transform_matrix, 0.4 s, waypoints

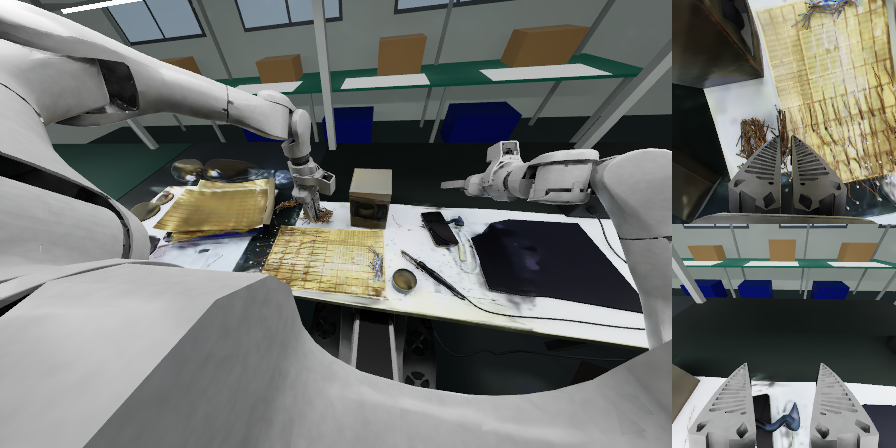R 459 -275 132, 76 1 -65, 2 -100 0, 119. L 333 236 57, -1 0 -100, -97 22 1, 17. Base. Head 11 49. Camera -123 37 569, 64 17 -75, 16 -98 -9
right matrix: 0.646 0.022 0.763 0.459 0.016 -1.000 0.015 -0.275 0.763 0.003 -0.646 0.132; gripper: 0.119
left matrix: -0.225 -0.974 -0.007 0.333 -0.974 0.225 -0.004 0.236 0.005 0.006 -1.000 0.057; gripper: 0.017
base: 0.000 0.000 0.000
head: 0.189 0.862

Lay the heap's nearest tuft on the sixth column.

right matrix: 0.646 0.022 0.763 0.460 0.016 -1.000 0.015 -0.275 0.763 0.003 -0.646 0.132; gripper: 0.120
left matrix: -0.645 -0.764 -0.006 0.287 -0.764 0.645 -0.001 0.188 0.005 0.004 -1.000 0.058; gripper: 0.010
head: 0.189 0.860
